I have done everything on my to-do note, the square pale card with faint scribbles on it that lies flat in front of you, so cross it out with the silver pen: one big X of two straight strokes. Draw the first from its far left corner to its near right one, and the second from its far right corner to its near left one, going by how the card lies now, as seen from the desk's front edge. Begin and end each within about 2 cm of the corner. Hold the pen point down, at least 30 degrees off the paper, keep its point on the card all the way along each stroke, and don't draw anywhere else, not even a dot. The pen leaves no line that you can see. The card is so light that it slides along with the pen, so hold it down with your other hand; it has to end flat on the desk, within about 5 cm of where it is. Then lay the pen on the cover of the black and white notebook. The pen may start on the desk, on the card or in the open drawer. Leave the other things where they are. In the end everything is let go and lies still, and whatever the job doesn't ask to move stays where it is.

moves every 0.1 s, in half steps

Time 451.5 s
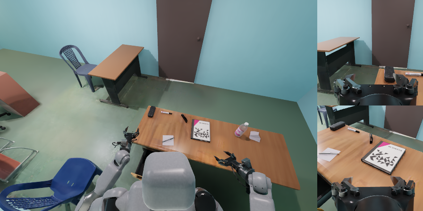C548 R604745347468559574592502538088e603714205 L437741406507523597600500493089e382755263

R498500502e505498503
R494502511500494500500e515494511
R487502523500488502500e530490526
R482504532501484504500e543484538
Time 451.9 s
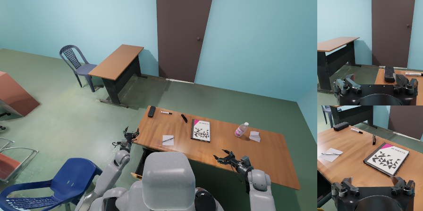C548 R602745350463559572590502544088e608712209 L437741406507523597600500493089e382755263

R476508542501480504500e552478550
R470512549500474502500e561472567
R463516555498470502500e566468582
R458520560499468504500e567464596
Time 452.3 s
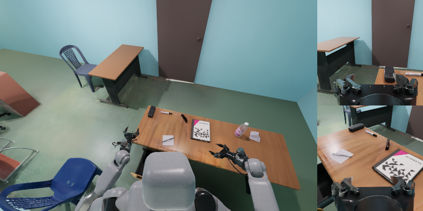C548 R593747361448557564579503561088e620706224 L437741406507523597600500493089e382755263

R452524563497466505500e564460609
R448530564497466503500e559458623
R440534566496464501500e549458635
R434542563496462499500e537458647
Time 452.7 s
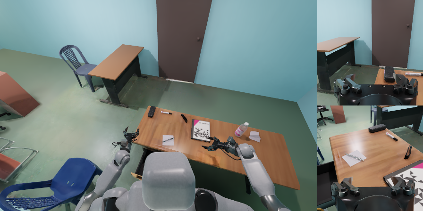C548 R580752374432557546559505580088e631698250 L437741406507523597600500493089e382755263

R429544562496460499500e525458656
R427548558495460497500e507460660
R426552555497462495500e491464661
R421552550497462495500e476466658
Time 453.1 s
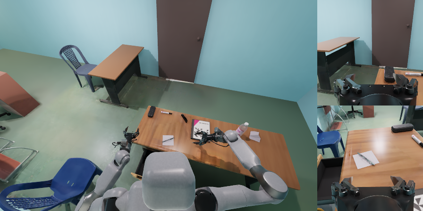C548 R563761386423559523533506594088e631690283 L437741406507523597600500493089e382755263

R422550545498462490500e459468656
R421548543500462490500e446474648
R421550533500462492500e435480638
R425548530500464492500e426484626
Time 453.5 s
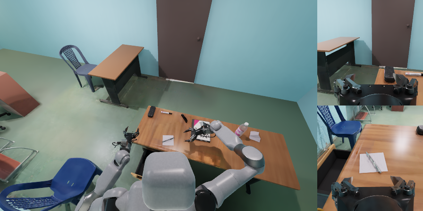C548 R544770393423564500504505600088e620684313 L437741406507523597600500493089e382755263

R428544526502466489500e422488613
R429540523504468491500e418492597
R434534516505470493500e421494582
R443530512505474493500e427496569
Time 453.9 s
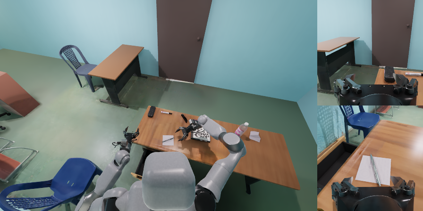C548 R529778397428568485481502598088e604683333 L437741406507523597600500493089e382755263

R451524510505476493500e436498554
R461518508503480493500e446502542
R473514508503488495500e461502529
R487508505502494500500e479500515
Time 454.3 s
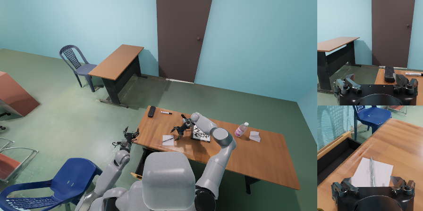C548 R521781398433571478469501595088e594682341 L437741406507523597600500493089e382755263

R497504503e491500506
hold
hold
hold
hold
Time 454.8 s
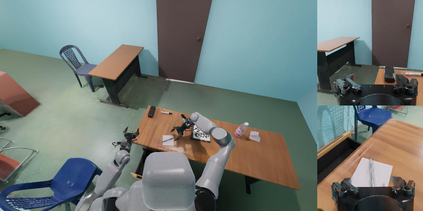C548 R521781398433571477468500595088e593683342 L437741406507523597600500493089e382755263

R480512494500500500460
R463522489500498500460
R466520483500496498460
R475520487500498498471
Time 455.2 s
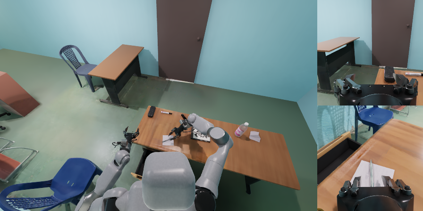C548 R515784397433571477467500595042e591683343 L437741406507523597600500493089e382755263

R480518492500500500483
R484516493500500500492
R493518495
R497518497
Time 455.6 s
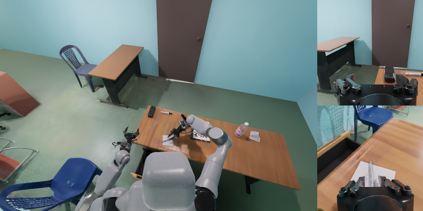C548 R512787396433571477467500595030e590685344 L437741406507523597600500493089e382755263

R500518498
R502510502
R500508502
R500508502
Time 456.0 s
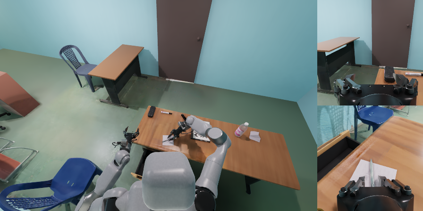C548 R512789396433571477467500595030e589686344 L437741406507523597600500493089e382755263

R500510500
R502510500
R502510500
R502510502
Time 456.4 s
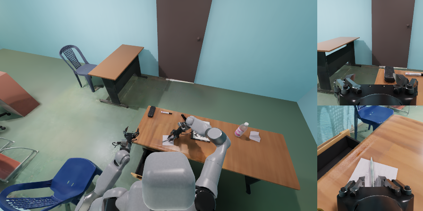C548 R512791396433571477467500595030e589687344 L437741406507523597600500493089e382755263

R500506502
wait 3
R502504502
R502506502
R500506500
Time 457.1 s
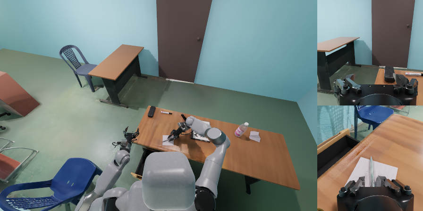C548 R512792396433571477467500594030e588687345 L437741406507523597600500493089e382755263

R500504500
R502504500
R502504500
R502504500
R502504498
R502504498
R502504500
R502504500
R502504498
R502504498
R502504498
R502504498
R502502498
hold
R502502498500500498492
R502504498498500498492
R502504498498500498484
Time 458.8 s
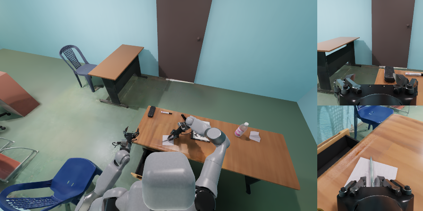C548 R512792396433571477467500595024e588687345 L437741406507523597600500493089e382755263

R503504497500500500485
R503504497500500500487
R503504495498498498490
R501484496498498498492
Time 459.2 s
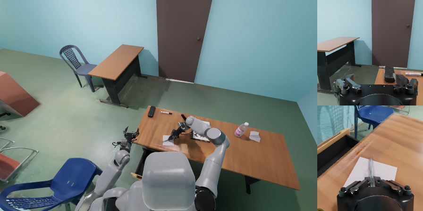C548 R512792396434571476467501594007e588687345 L437741406507523597600500493089e382755263

R500466500500500500494
R498452502502500502495
R495446505502500502495
R493464504
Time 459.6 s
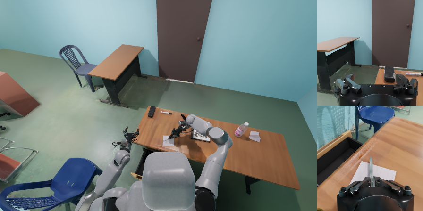C548 R513785395435572476467501594007e590683343 L437741406507523597600500493089e382755263

R493482506
R495490503
R495490503
R495490505
R493490506
R495492505
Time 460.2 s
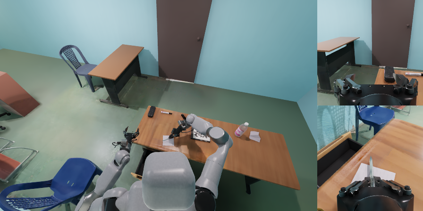C548 R513784395434571476467501594007e590682343 L437741406507523597600500493089e382755263

R497494505
hold
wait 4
R497502507503496493493e487496507
R495506524508486472493e454480522
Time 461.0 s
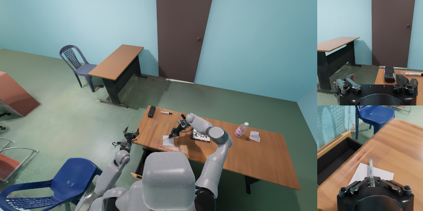C548 R513785397438575476465501594007e587681344 L437741406507523597600500493089e382755263

R493500553519478447493e411458535
R486476587531474436493e383444537
R485452605537478435493e375442528
R486442599535486445493e391452517
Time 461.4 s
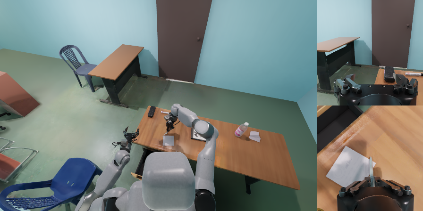C548 R510779414481597488450501587007e567671351 L437741406507523597600500493089e382755263

R490452568526492466493e428468507
R498480529511498485493e472488502
R506498507
R506504501
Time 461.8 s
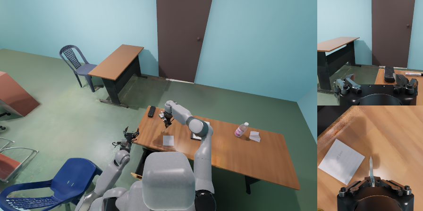C548 R509775420492600496448499586007e559668351 L437741406507523597600500493089e382755263

R504502501
R504502499
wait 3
L509500502500502500500e499500504
L533498509500510500500e495496517
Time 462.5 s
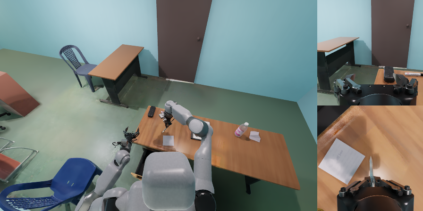C548 R510775420492600496449499586007e559668351 L438741406509523597600500491089e381754265

L567494517502520500500e491492535
L596492521502530500500e488486552
L619492520502538500500e485478564
L632492515502542502500e481468576
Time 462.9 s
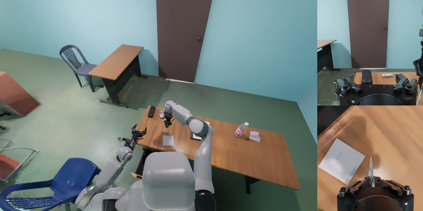C548 R510775420492600496449499586007e559668351 L460739409531522593595500468089e379751275

L639498508501546506500e479458584
L638504497500550508500e477446587
L625510490500550510500e477434585
L603520484499548515500e478424580
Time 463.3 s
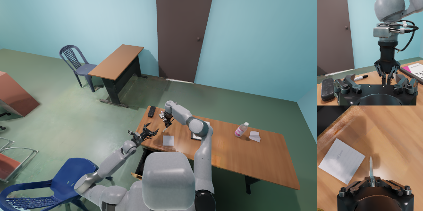C548 R510775420492600496449499586007e559668351 L488740407561524575577504436089e375740291

L578530481495546517500e479416574
L549534481494542520500e479408564
L519538484494536522500e480404551
L493538487492532522500e482404539
